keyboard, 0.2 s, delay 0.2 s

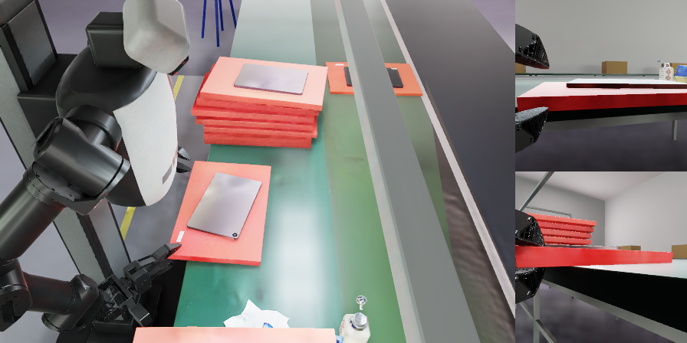R -234 1003 737, 71 0 70, 0 100 0, 21. L -243 979 1086, 90 10 -43, -9 99 4, 47. Camera 1013, 0 68 73, 100 0 0

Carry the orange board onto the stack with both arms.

R> x21 L> f4 w6
